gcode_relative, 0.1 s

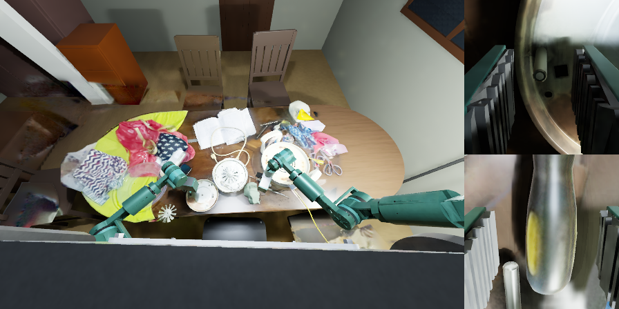R 373 -169 52, 13 -6 -99, 90 -41 14, 38. L 314 262 58, -1 0 -100, -16 -99 0, 23. Base. Camera 62 -3 916, 49 2 -87, 2 -100 -1

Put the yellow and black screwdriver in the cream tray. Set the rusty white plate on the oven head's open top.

T1 G91 G1 X3.5 Y-1.7 Z-9.3 A0.0 B-0.2 C-0.1 S38.1
T2 G91 G1 X0.6 Y0.2 Z-6.6 A0.0 B0.0 C0.0 S21.8
